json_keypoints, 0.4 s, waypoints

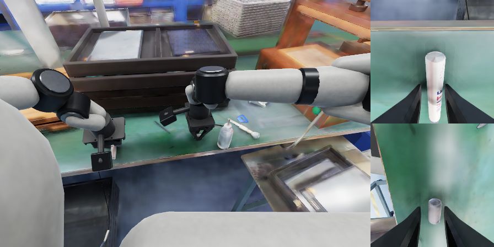R 435 21 24, -1 -1 -100, 98 18 -2, 26. L 401 273 15, 21 4 -98, -18 98 0, 26. Base. Camera 63 60 455, 70 0 -72, 0 -100 0
{"right": {"points": [436.9, 21.1, 143.6, 412.2, 16.4, 24.0, 457.9, 24.6, 23.3]}, "left": {"points": [376.1, 268.9, 132.1, 397.1, 296.1, 14.8, 405.5, 250.5, 14.9]}, "base": [0.0, 0.0, 0.000]}

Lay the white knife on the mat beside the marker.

{"right": {"points": [390.9, 6.9, 224.4, 367.2, 1.3, 104.5, 413.8, 12.1, 104.4]}, "left": {"points": [373.4, 248.7, 162.2, 389.6, 276.8, 44.3, 400.4, 231.0, 44.2]}}
